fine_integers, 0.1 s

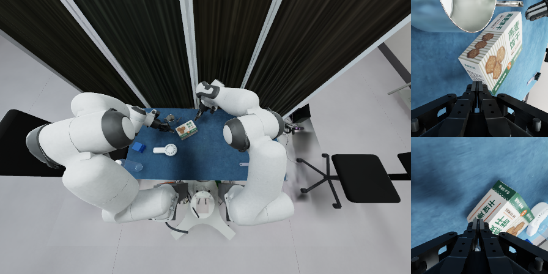R 565 60 63, -40 51 -76, -85 11 52, 1. L 453 243 65, -15 -75 -65, 4 -66 75, 1. Camera 99 -22 884, 35 0 -94, 2 -100 0
56463,5960,6262,17823,-23393,-10851,144,45279,24330,6495,22825,-354,-1964,112

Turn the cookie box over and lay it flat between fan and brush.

56177,6554,3348,17867,-23389,-10819,46,45694,23721,3562,22828,-376,-1888,0
